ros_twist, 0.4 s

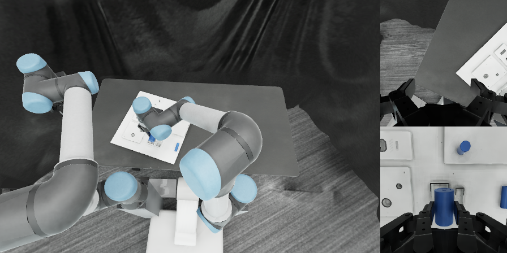R 292 169 82, 0 0 -100, -31 -95 0, 30. L 320 500 274, 0 0 -100, 42 -91 0, 85. Camera -164 -27 1056, 46 0 -89, 2 -100 1

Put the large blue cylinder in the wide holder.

right_twist: {linear: {x: 0.000, y: -0.001, z: -0.003}, angular: {x: 0.00, y: 0.00, z: 0.00}}
right_gripper: {position: 0.000}
left_twist: {linear: {x: 0.000, y: 0.000, z: 0.000}, angular: {x: 0.00, y: 0.00, z: 0.00}}
left_gripper: {position: 0.085}
